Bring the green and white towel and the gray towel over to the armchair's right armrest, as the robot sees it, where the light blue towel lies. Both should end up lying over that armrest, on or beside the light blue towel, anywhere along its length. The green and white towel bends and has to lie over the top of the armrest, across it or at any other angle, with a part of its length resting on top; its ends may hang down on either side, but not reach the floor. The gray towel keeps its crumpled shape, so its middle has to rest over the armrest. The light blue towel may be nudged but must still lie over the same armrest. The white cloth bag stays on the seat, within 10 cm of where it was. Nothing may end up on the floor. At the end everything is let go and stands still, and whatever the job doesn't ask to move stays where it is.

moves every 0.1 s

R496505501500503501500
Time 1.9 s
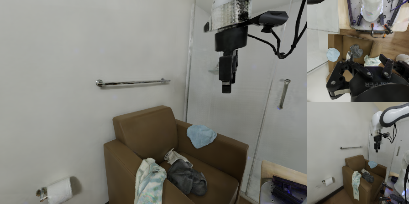C512 R561514347520597515442524422088e647450270

R493510502500505501500
R482525505500513503500
R471538508500519504500
R460554512500527505500
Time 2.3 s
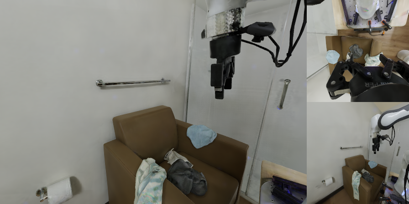C512 R557520348518597513432522430088e643447272

R454565516500532505500
R450571518500535506500
R448574518499537506500
R447574517499537506500
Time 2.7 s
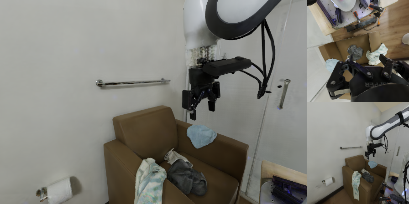C512 R545538352516598509414518453088e629440278

R446573517498538507500
R445573517498538507500
R444572517498538507500
R442571517498538507500
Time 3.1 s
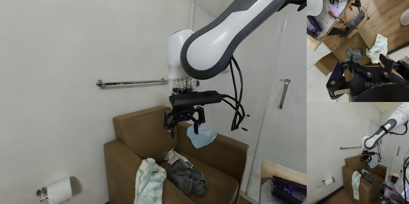C512 R531559356511599505401511488088e610435294

R441572517498537507500
R444568518498534507500
R448564517498532506500
R455554515498527505500
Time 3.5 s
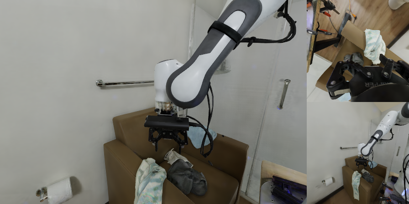C512 R515581360504600501403504526088e592438317

R461545514499523505500
R471532513500517504500
R478522510500512503500
R485511507501507501500
